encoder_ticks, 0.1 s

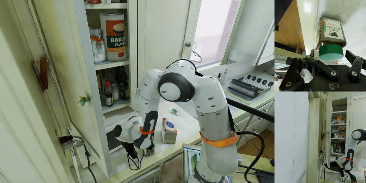R joints -9 23 -7 -140 -49 131 158, 323 -219 107, -44 -51 -74, 76 -65 0, 85. Camera 234 466 940, 21 -83 -51, -97 -24 0
1946,2314,1971,459,1489,3540,3847,85

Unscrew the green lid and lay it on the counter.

1915,2287,1970,436,1508,3588,3821,84
